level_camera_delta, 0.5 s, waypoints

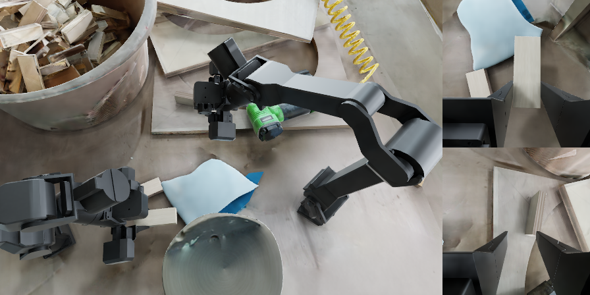R -19 626 378, -48 84 27, 0 -31 95, 38. L -160 647 103, 49 87 3, 12 -3 -99, 30. Camera 715, 2 92 39, 100 -2 0

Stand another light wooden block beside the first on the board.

R511465438556459504501 L542462567492470483490
